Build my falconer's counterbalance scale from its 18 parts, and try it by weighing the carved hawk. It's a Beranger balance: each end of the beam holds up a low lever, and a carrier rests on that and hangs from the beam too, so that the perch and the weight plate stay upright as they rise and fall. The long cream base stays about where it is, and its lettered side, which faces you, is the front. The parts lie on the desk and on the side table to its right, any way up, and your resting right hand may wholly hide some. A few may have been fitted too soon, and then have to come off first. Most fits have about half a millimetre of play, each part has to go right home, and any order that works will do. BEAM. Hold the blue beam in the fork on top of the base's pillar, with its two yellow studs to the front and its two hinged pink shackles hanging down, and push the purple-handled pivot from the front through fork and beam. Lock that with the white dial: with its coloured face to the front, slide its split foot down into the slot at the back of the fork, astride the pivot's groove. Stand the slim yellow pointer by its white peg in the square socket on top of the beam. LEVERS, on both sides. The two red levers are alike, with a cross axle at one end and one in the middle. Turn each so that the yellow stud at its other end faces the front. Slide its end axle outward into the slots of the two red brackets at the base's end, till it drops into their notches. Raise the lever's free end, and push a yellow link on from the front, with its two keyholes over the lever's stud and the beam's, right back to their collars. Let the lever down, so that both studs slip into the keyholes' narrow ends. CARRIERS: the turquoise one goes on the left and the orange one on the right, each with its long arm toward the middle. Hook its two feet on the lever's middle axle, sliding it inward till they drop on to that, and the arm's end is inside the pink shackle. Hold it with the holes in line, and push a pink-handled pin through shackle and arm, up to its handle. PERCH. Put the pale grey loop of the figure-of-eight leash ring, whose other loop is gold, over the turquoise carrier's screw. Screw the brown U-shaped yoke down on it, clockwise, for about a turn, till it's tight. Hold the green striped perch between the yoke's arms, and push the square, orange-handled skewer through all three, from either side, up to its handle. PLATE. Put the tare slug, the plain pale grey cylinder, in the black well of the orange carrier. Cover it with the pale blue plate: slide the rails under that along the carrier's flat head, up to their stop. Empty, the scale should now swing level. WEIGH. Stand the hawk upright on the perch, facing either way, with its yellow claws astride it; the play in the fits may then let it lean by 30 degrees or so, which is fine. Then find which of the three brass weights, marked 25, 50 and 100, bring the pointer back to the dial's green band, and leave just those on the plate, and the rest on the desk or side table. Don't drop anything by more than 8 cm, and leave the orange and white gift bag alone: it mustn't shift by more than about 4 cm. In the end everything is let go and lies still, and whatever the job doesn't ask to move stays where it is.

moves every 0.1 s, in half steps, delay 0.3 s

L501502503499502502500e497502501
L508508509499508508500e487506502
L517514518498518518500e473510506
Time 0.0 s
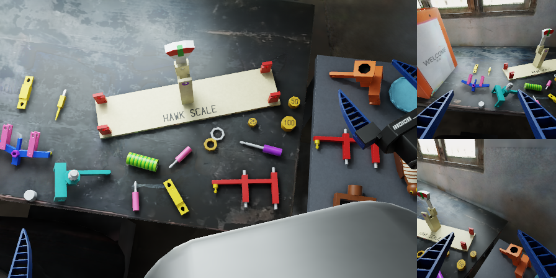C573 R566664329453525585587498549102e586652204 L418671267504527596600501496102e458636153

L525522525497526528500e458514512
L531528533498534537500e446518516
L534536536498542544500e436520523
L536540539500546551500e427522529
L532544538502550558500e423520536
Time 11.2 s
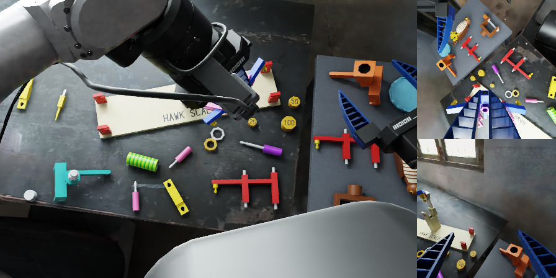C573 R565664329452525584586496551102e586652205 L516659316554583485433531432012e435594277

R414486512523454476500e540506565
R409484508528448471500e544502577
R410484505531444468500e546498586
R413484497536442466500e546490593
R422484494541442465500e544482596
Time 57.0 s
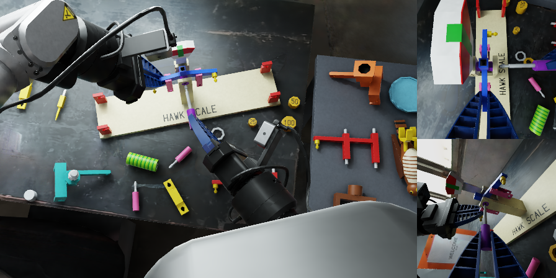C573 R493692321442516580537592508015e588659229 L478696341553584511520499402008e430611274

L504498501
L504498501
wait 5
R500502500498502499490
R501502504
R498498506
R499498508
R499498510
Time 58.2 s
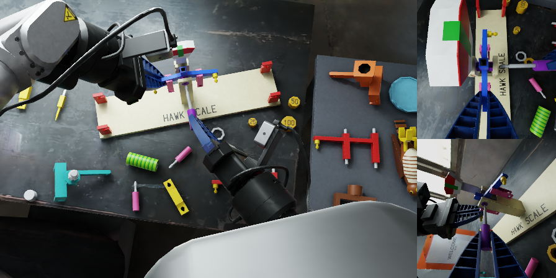C573 R493692321443517580538592508015e588659229 L479697341553584511520499402008e430612274

R499500510
R498500508
R498500508
R499500510
R499500510
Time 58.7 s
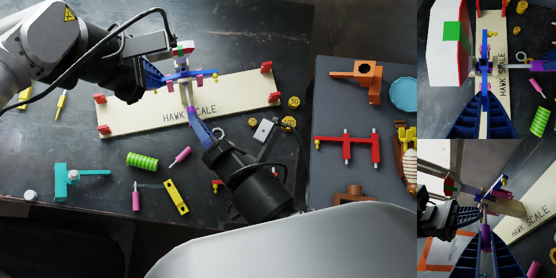C573 R493692322443517580538592507015e587660230 L479697341553584511520499402008e430612274

R499500508
R499500510
R498500512
R498500514
R498500514
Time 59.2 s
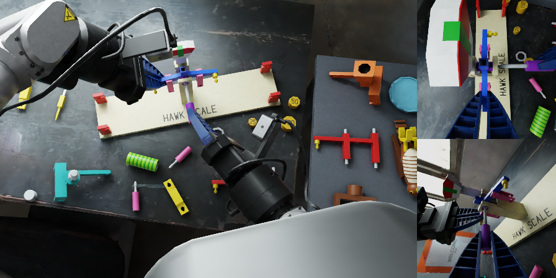C573 R492692324443517580538592507015e587660231 L479697341553584511520499402008e430612274

R498500514
R499500510
R499500510
R498500512e501500517
R498500514e500500519
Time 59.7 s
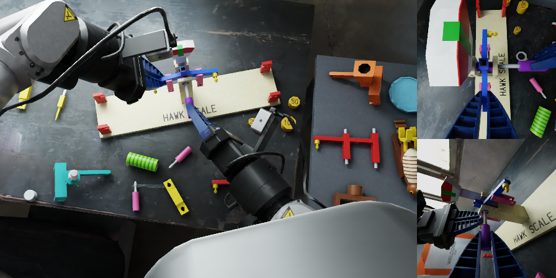C573 R492692327443517580538592507015e586660234 L479697341553584511521500402008e430612274

R499500510
R499500510
R498500512
R498500512
R499500510
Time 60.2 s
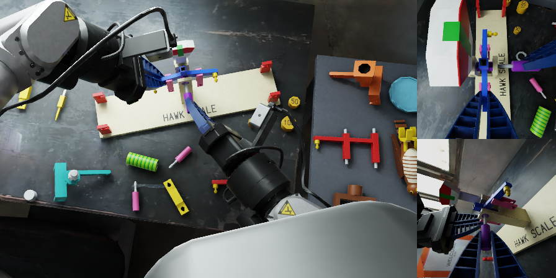C573 R491692329443517580538592507015e586660236 L479697341553584511521500402008e430612274

R499500510
R500500506
R499500504
hold
hold
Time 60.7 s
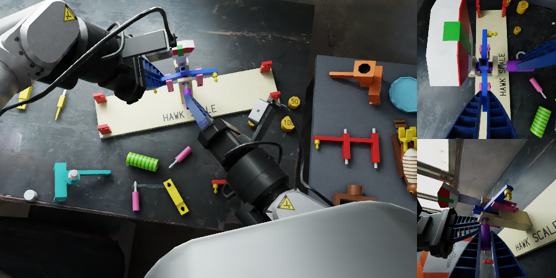C573 R491692331443517580538592507015e586661238 L479697341553584511521500402008e430612274

hold
L500500500500500500514
L500500500500500500510
L500500500500500500508
hold
hold
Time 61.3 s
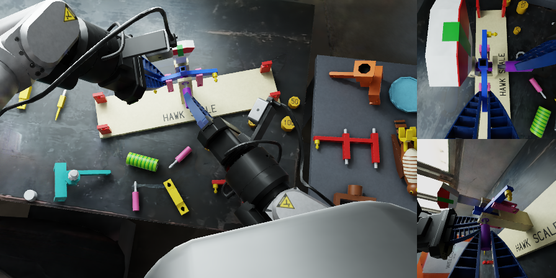C573 R491692332443517580538592507015e585661238 L479697341553584511520500402013e430611274

hold
L492490499
L486480498
L475464498
L470454496
L477470499
L491488501
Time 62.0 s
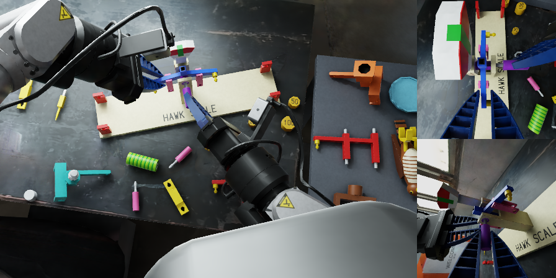C573 R491692332443517580538592507015e585661238 L477694340554584510520499402017e428610273

hold
hold
hold
L510466508501500503512
L523432514501500503512
L527412521503502505508
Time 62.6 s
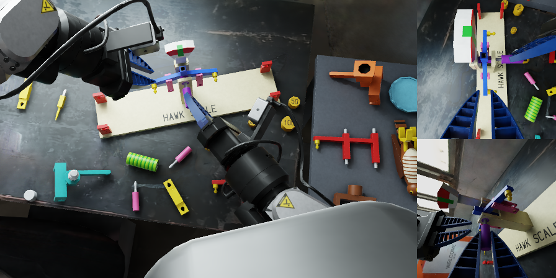C573 R491692332443517580538592507015e585661238 L474689340553584511520500402017e425606272

L523414520
L533434521502500507500
L543452522501500509500
L530478512
L508492507
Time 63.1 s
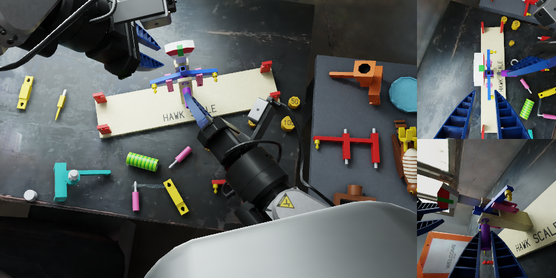C573 R491692332443517580538592507015e585661238 L480673343551585511521500402029e428597274

L495502503
L497502501
hold
hold
L502512501
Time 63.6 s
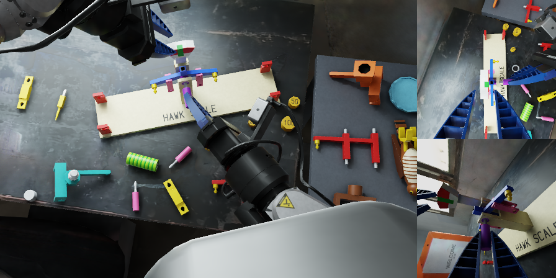C573 R491692332443517580538592507015e585661238 L485668345549587511520501402029e433594276

L508522502
L511528504
L511526506
L507516504
L506514502
L508516502
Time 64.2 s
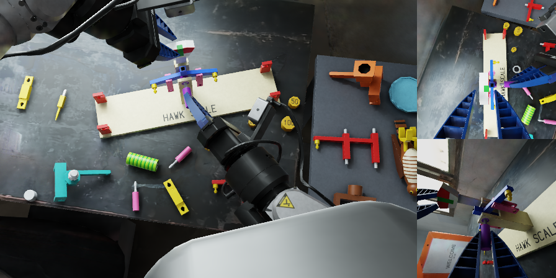C573 R491692332443517580538592507015e585661238 L486672346548587511520501402029e435596277

L506514502
L504512501
L504512501
L506512502
L504508501
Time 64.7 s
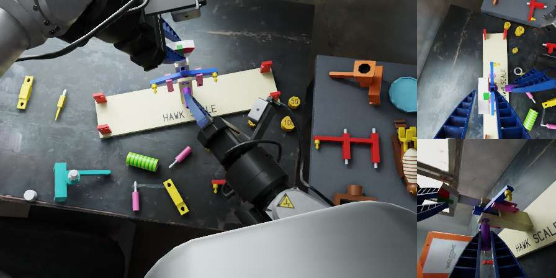C573 R491692332443517580538592507015e585661238 L488675346548587511520501402029e437598277

L502504501
hold
L500502500498500499471
L500502500498500499471
L500500500501498498483
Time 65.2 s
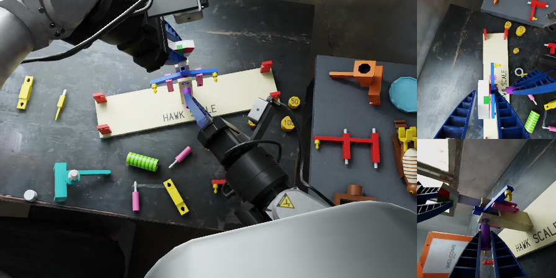C573 R491692332443517580538592507015e585661238 L489677347548587511520501402029e438599278

L501500498501500498486
L501500498500500500486
L502500501498500499486
L502490501
L501482498
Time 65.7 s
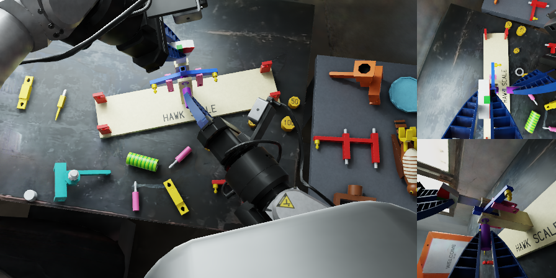C573 R491692332443517580538592507015e585661238 L489677347549587511521501402015e438599278

L501476498
L502474501
L502474501
L500472500
L500482500
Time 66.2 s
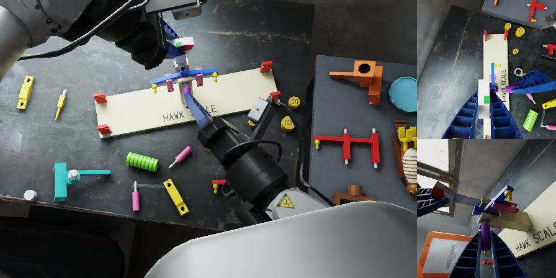C573 R491692332443517580538592507015e585661238 L489674347548587511521501402015e438598278

L502490501
L500496500
hold
hold
hold
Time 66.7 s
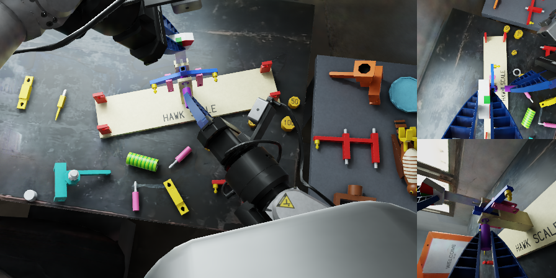C573 R491692332443517580538592507015e585661238 L489671347549587511521500402015e437596278

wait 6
R499500502
R498500506
R499502510
R498502512
R499500510
R499500510
R499500508
R499500508
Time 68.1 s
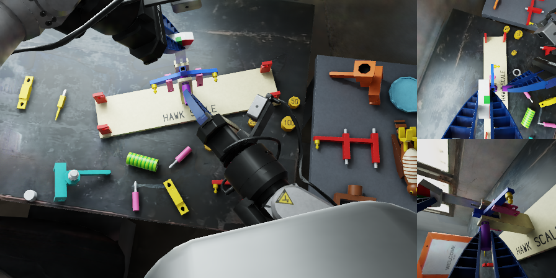C573 R490692333443517580538592507015e585661240 L489670347549587511521500402015e437596277

R498500506
hold
R500500500
hold
hold
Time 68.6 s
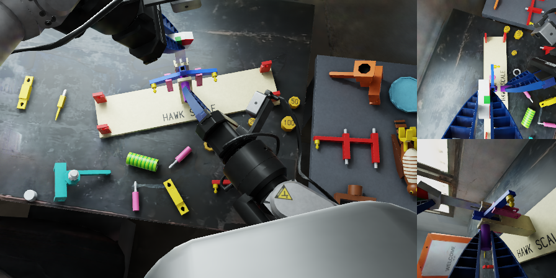C573 R490692335443517580538592507015e584661241 L488670347549587511521501402015e437596277

hold
R500500500500500500514
R500500500500500500510
R500500500500500500507
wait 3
R507498492
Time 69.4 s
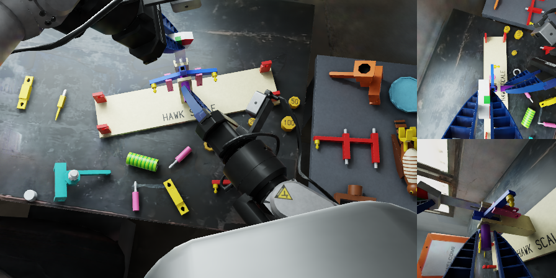C573 R490692335443517580538592507024e585661241 L488670347549587511521501402015e437596277

R512496481
R516496478
R513496479
R510496482
R507496485
R506498487
R506498487
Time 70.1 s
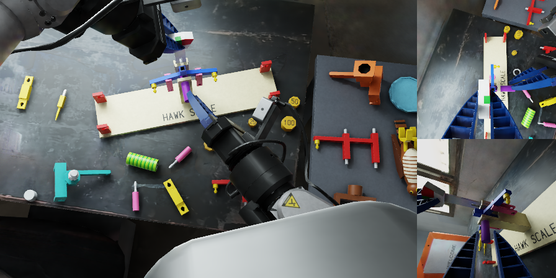C573 R493691331443517581538592507024e587660238 L488670347549587511521501402015e437596277

R506498487
R506496487
R503498490
R499500496
R499500497
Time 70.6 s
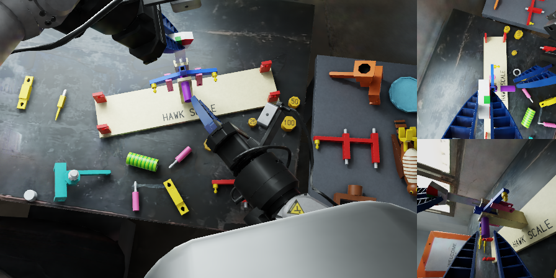C573 R495691329443517581538592507024e589659235 L488670347549587511521501402015e437596277

hold
L500502500
L499504502
L499508502
L499508502
L499508502
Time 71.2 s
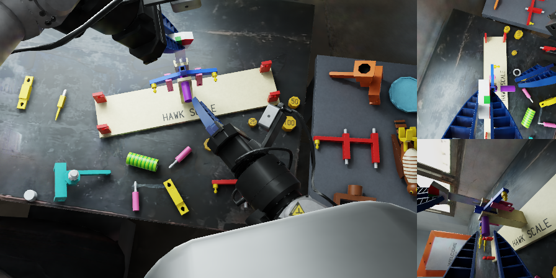C573 R495691328443517581538592507024e590659235 L488670347549587511521501402015e437596277

L499508502
L499510502
L499510502
L497508501
L497508501
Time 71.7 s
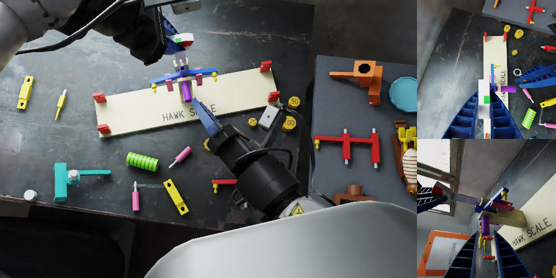C573 R495691328443517580538592507024e590659235 L489672347549587510521500402015e438597278

L497510501
L499512502
L499510502
L497508501
L497510501
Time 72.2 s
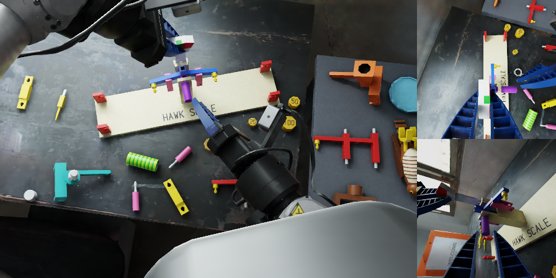C573 R495691328443517580538592507024e590659235 L489674347549587510521500402015e438598278

L497510501
L497508501
L499508502
L499510502
L497510501
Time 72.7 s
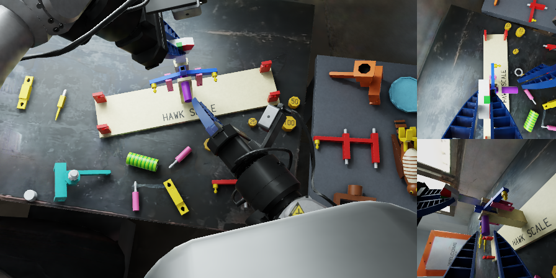C573 R495691328443517580538592507024e590659235 L489676347549587510521500402015e439599278

L497510501
L497506501
L497504501
L497504501
L497504501
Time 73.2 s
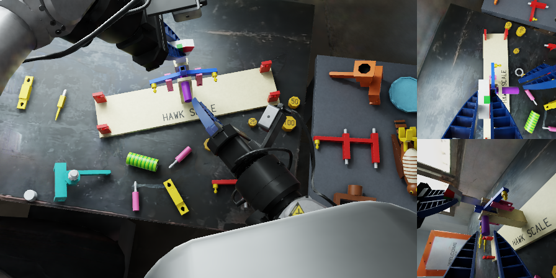C573 R495691328443517580538592507024e590659235 L489677347549587510521500402015e439600278

L497504501
L497504501
L497504501
L497504501
L497504501502500501514
L497504501502500501510
L497504501502500501508
L494500506
L492500504
L495500503
L492490499
L490480499
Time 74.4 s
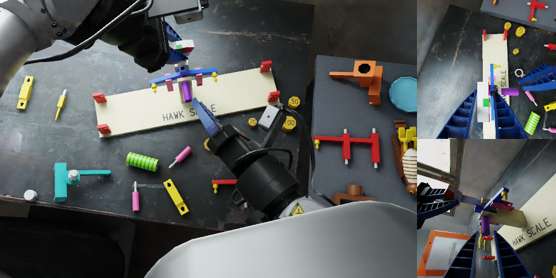C573 R495691328443517580538592507024e590659235 L489678347549586511520501402024e438600278

L480462498
L477450494
L484466499
L497486501
L503498499
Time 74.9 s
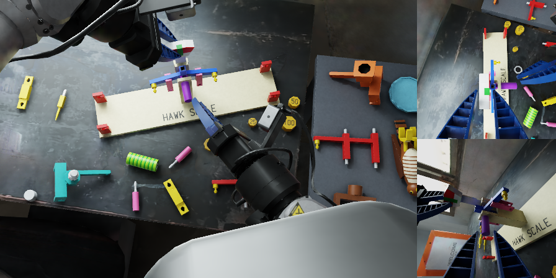C573 R495691328443517580538592507024e590659235 L485673346549587511520501402024e436598277

L503498499
L503498499
hold
hold
hold
hold
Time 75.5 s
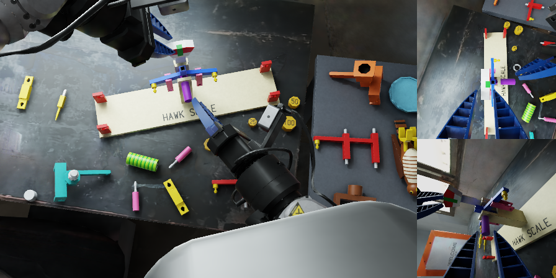C573 R495691328443517580538592507024e590659235 L484670346549587511520501402024e433595276

L496496499498498499500e494500498
L487490494499496497500e474498489
L472480489504492495500e443496475
L460464487509490492500e420494461
L454446487513490492500e413494451
L452436491517488493500e417494444
L453432495520488496500e426492442
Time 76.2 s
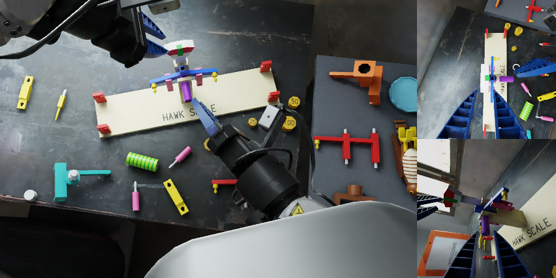C573 R495691328443517580538592507024e590659235 L480667345550585514524502403024e427595273

L459440495520492498500e443492450
L474460496513496500500e464494467
L489486496e485498487
L499498497
hold
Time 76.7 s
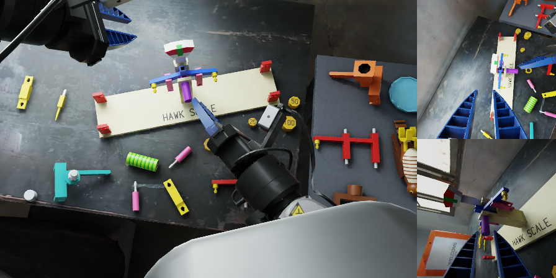C573 R495691328443517580538592507024e590659235 L469652343551580531533515407024e409593261

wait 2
L497506501500498500500e498506499
L494520506501494498500e497518497
L487542513499486496500e493532496
L481562515498480493500e492548493
L474576515498474493500e490562486
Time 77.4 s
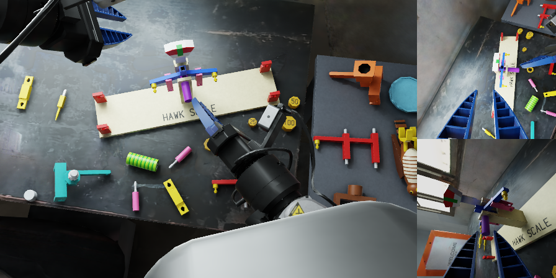C573 R495691328443517580538592507024e590659235 L468651343551579533534517408024e407594259

L468588515499468491500e488574479
L463596511500466487500e488584471
L454602506501462485500e490588461
L444604499501458485500e491590451
L438602490501458485500e494588441
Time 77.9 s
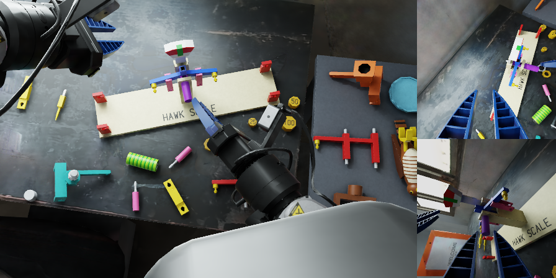C573 R495691328443517580538592507024e590659235 L462666347547577543553514416024e405605257

L430598482501456484500e496584434
L425592472503456484500e497576425
L423586460504458487500e501568420
L422578454503462490500e504558422
L426568451502466492500e508548425
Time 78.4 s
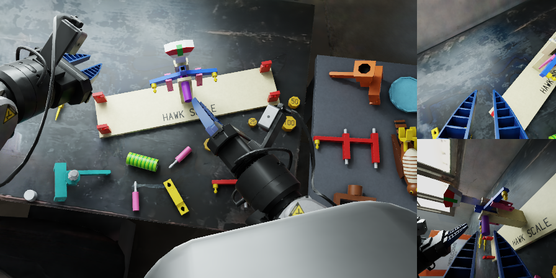C573 R495691328443517580538592507024e590659235 L444693347535570562584506446024e403628242

L432556451504470493500e508538431
L445544455504474495500e506528441
L459532464501482496500e506518456
L480516479501492496500e504512474
L492506491e503504490
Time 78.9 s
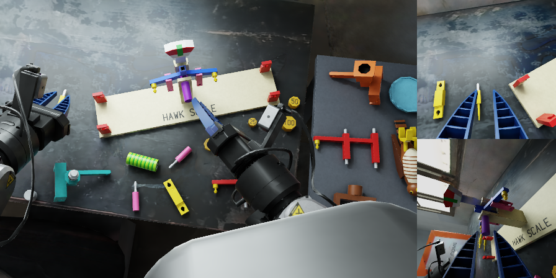C573 R495691328443517580538592507024e590659235 L424709336518566573597502474024e403640224

hold
hold
hold
hold
L503508509
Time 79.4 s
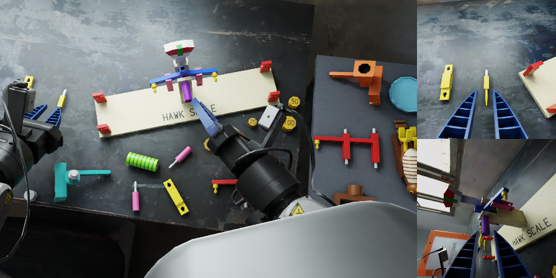C573 R495691328443517580538592507024e590659235 L420712332515565575598500480024e404643219

L505516516
L510518522
L509518524
L508516521
L506512521
L505510516
L504508514
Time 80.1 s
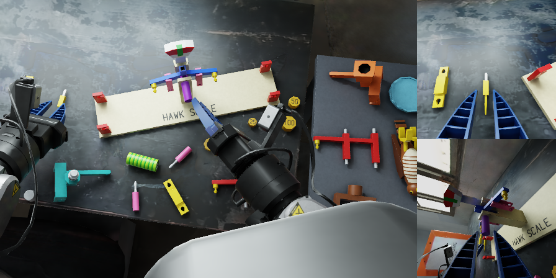C573 R495691328443517580538592507024e590659235 L421716336515565575598500481024e406644223

L503506509
L504504508
L504500506
L503500503
L502500501500500500476
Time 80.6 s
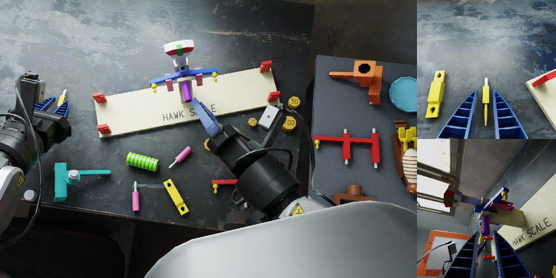C573 R495691328443517580538592507024e590659235 L422719339515565575598500481024e408645227

L502500501500500500476
L502498501500500500488
L502500501500500500492
L502500501500500500492
L500500500499500502492
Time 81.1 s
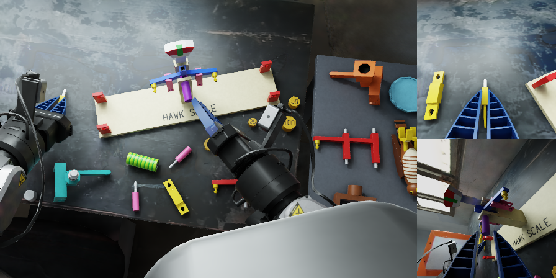C573 R495691328443517580538592507024e590659235 L422719340515565575598500481009e408645228

L498490499
L502480501
L499458502
L496444501
L496436501
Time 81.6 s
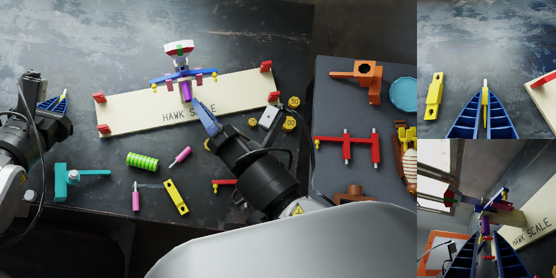C573 R495691328443517580538592507024e590659235 L422719340515565574598500481009e409645227

L496438501
L496462501
L496486501
hold
hold
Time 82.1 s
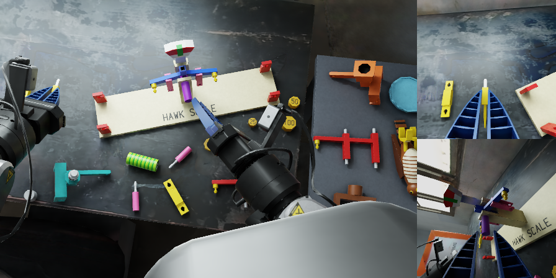C573 R495691328443517580538592507024e590659235 L423705340515565575598500480009e405642225

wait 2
R506498502e503498497
R521492507499502504500e508496488
R544484514498504508500e514492475
R569480520497504510500e522488463
R590476521495504509500e527482454
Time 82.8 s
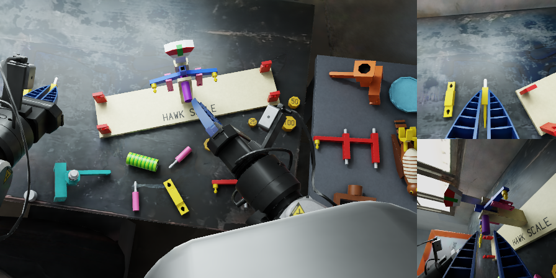C573 R495691328443517580538592507024e590659235 L422704340515565575598500481009e404641224

R612474517496506507500e532476445
R623470509496504505500e535468438
R634476495494502498500e536460434
R640472484492500493500e539452433
R636480469490498486500e537446432
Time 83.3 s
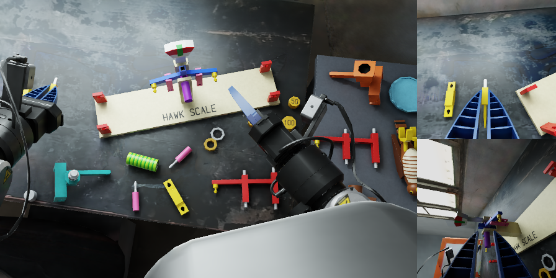C573 R514685331443515580529596503024e596654224 L422704340515565575598500481009e404641224

R632484457487498481500e532442433
R624490443482496477500e529438436
R615494436481494473500e525438443
R603496435480494472500e520440450
R589500439479496474500e515444459
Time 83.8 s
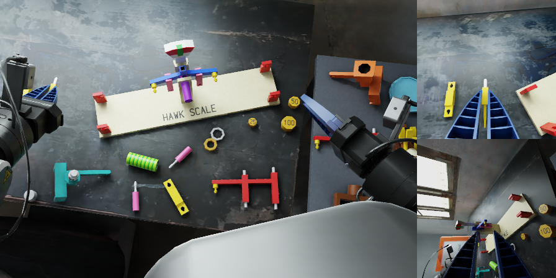C573 R546680323442529576537593494024e605642208 L422704340515565575598500481009e404641224

R572500446482498477500e511452466
R554500457487498481500e506464475
R533500475492500487500e504478487
R515498492497500495500e502490494
R503498499
